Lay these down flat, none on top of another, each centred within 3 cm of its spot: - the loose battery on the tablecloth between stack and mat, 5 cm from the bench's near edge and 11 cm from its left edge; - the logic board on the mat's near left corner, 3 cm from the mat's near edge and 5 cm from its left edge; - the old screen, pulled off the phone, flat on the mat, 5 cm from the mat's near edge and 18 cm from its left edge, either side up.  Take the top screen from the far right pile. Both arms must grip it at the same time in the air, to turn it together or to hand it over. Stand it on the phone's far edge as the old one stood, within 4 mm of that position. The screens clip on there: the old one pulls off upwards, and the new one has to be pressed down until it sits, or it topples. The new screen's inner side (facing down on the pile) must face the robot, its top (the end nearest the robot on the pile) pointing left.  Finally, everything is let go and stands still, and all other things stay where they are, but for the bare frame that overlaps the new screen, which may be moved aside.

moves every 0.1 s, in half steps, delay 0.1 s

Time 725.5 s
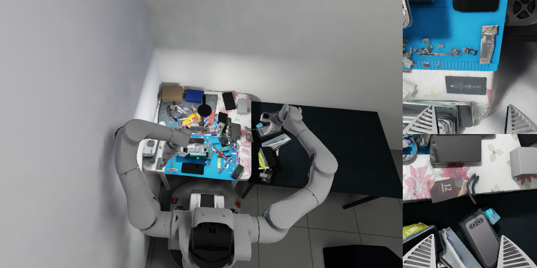C561 R608814434496595530525472593080e622724324 L443825384461592503492500400088e442679353

hold
hold
hold
hold
hold
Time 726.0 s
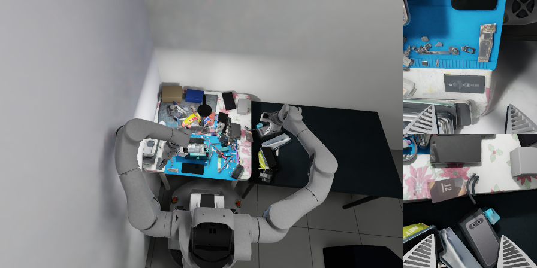C561 R608814434496595530525472593080e622724324 L443825384461592503492500400088e443678353

hold
hold
hold
hold
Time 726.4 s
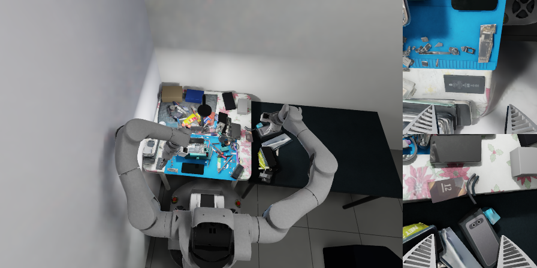C561 R608814434496595530525472593080e622724324 L443825384461592503492500400088e443678353

hold
hold
hold
hold
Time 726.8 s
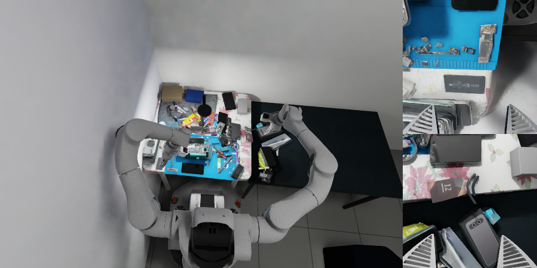C561 R608814434496595530525472593080e622724324 L443825384461592503492500400088e443678353

hold
hold
hold
hold
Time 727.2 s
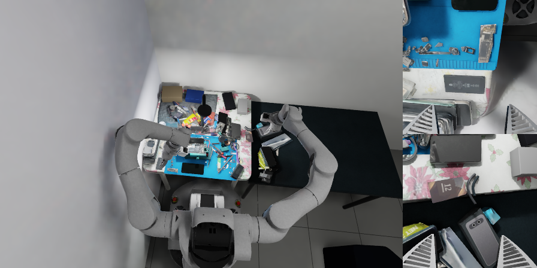C561 R608814434496595530525472593080e622724324 L443825384461592503492500400088e443678353

done
